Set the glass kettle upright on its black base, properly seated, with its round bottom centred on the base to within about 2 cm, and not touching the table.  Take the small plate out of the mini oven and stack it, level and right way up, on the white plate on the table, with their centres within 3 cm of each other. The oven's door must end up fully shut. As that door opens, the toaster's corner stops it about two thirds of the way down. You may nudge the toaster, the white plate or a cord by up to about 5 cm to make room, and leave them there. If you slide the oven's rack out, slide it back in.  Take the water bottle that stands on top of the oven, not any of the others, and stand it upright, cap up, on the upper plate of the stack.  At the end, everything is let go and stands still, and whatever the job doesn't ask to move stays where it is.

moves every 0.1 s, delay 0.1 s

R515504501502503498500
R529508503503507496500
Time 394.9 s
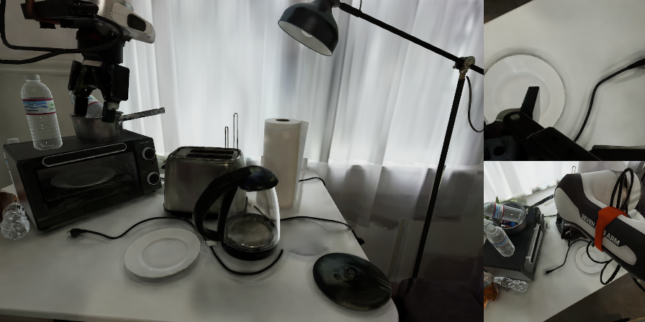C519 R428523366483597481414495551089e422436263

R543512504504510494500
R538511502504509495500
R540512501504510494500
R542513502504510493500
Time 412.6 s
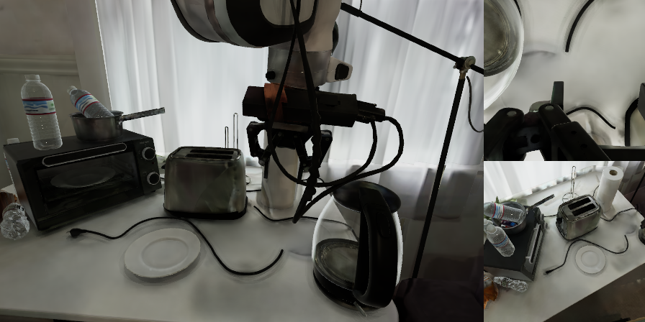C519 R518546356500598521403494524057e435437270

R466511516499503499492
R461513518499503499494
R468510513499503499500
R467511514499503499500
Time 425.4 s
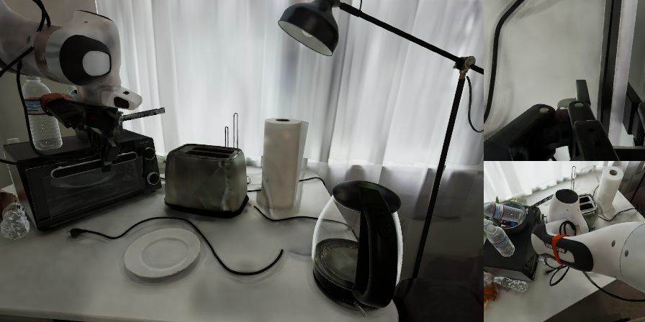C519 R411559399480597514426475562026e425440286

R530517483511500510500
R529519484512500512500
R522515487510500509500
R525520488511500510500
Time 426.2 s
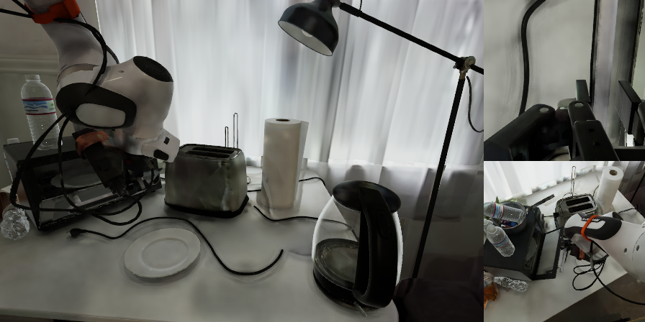C519 R426572391458584535436445554026e429440287

R508526498510499512500
R508529498510499513500
R506530501512499515500
R503528504512499515500
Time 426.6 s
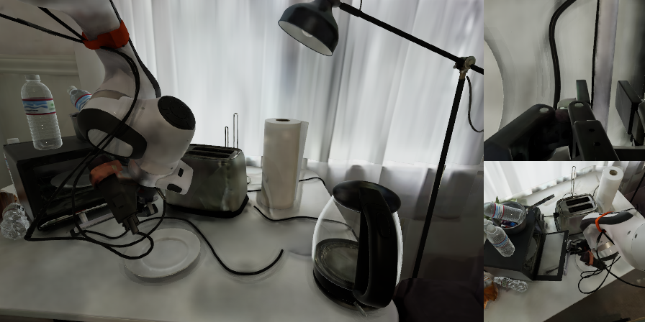C519 R430582387449574543443433548026e434443294

R504527507511499513500
R503523510509500511500
R502519512508500509500
R501511513506500507500
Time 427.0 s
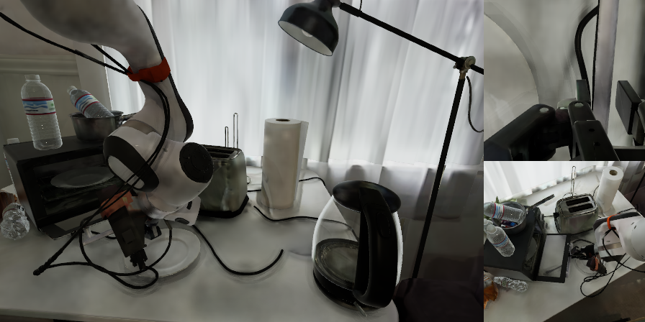C519 R431591385441564549451423541026e441448301

R500504513505500505500
R501499512503500503500
R501497510503500502500
R513484499
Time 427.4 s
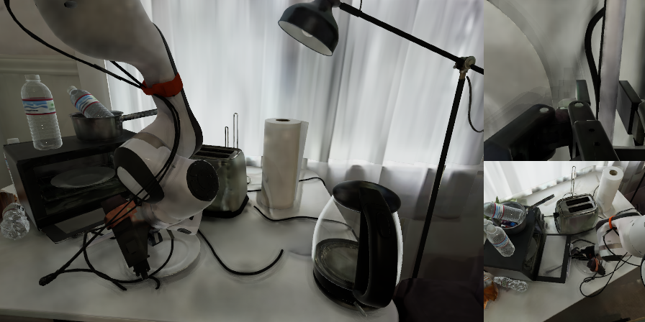C519 R431593386438560551454420539026e444451305

R524473488
R520453478504500504500
R510435470505500506500
R486430478505500508500
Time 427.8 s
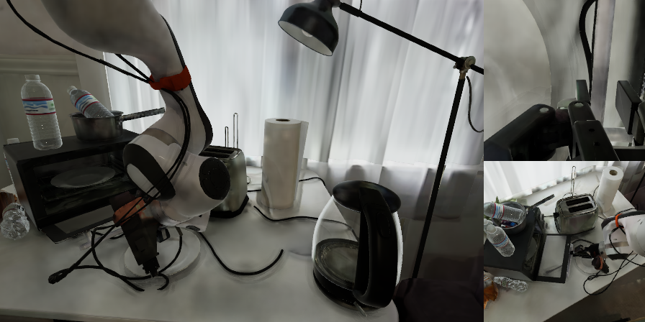C519 R436588385437557553456418536026e444449301

R467432488505500509500
R456454503504499508500
R454475515502499506500
R455492523501500506500
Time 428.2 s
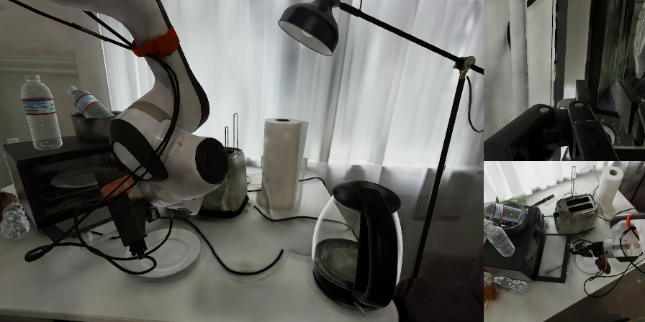C519 R430571384433548557462412529026e439442290

R467500519500500504500
R470505524500500503500
R472508529500501502500
R470510533500501502500
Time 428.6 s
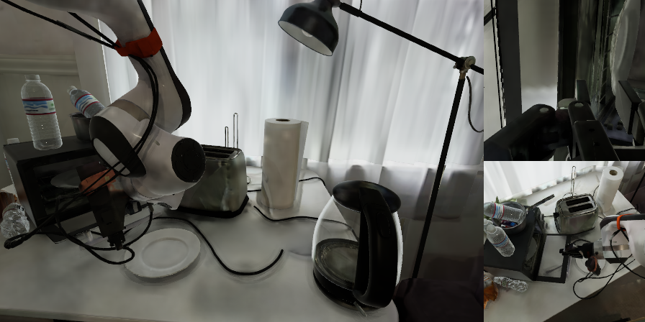C519 R419569389431543558466410527026e436443292

R474511529
R477512526
R481512524
R483511522
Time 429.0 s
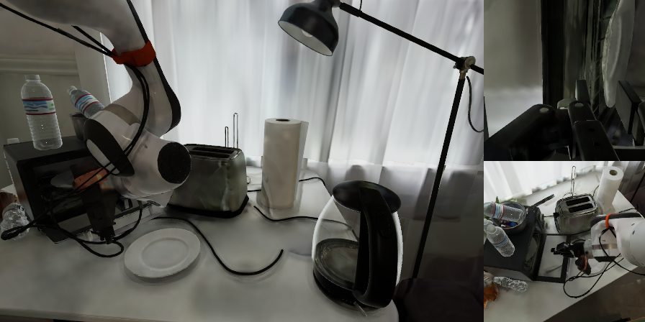C519 R411571396430541558469409527026e436445297

R485510519
R487509516
R489508514
R490508513
